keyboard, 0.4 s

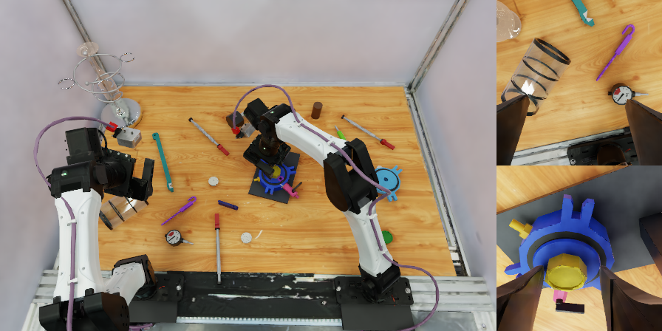R 61 905 516, -11 99 9, 59 -1 81, 56. L -311 758 387, 16 82 55, 96 -1 -27, 93. Camera 962, -2 86 50, 100 2 0

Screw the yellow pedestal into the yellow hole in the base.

R> d1 s2 q35 l1
